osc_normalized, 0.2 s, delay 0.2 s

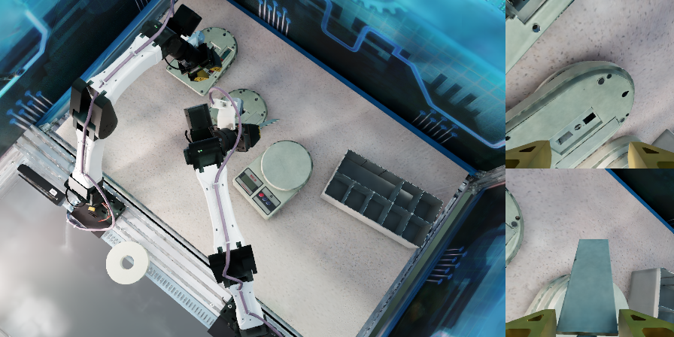R 402 19 222, 74 -20 -64, 30 -76 58, 28. L 493 235 138, 28 -46 -84, 71 -49 50, 38. Camera 138 -195 1281, 17 13 -98, 62 -79 0

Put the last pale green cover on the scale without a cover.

[-0.011, 0.144, -0.080, -0.047, -0.049, 0.128, 0.50, -0.065, -0.040, 0.063, -0.075, -0.051, -0.132, 0.00]
